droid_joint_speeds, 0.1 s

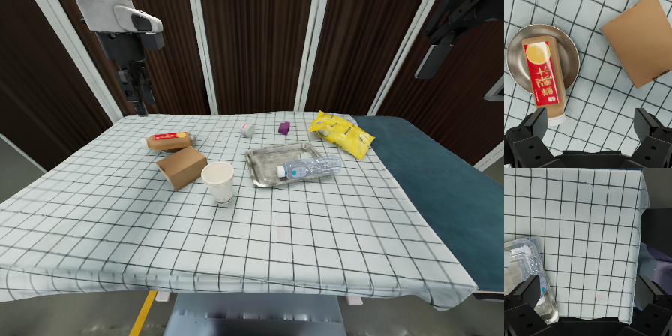R joints 0 -41 1 -154 1 112 45, 323 -243 301, -2 0 -100, -100 -1 2, 85. L joints 4 4 -1 -129 5 132 29, 527 295 192, -1 7 -100, -96 -28 -1, 79. Camera 105 -11 357, 74 4 -67, 4 -100 -2

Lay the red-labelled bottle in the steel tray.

[0.00, 0.00, 0.00, 0.00, 0.00, 0.00, 0.00, 0.00, 0.00, 0.55, 0.03, 0.44, 0.04, 0.06, -0.20, 0.08]
